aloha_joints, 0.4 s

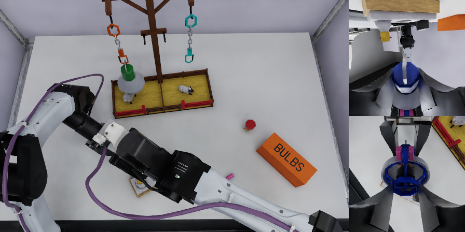R joints 60 97 86 -34 4 -1, 232 79 203, 40 58 -71, 85 -52 6, 41. L joints -8 120 84 -81 49 -53, 266 125 126, -41 -70 -58, 85 -53 5, 36. Camera 68 -35 899, 37 2 -93, 0 -100 -2
[-0.144, 2.099, 1.472, -1.409, 0.854, -0.917, 0.42, 1.045, 1.690, 1.497, -0.601, 0.063, -0.017, 0.48]

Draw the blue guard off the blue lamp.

[-0.146, 2.100, 1.473, -1.408, 0.855, -0.915, 0.00, 1.050, 1.485, 1.126, -0.195, 0.058, -0.032, 0.00]
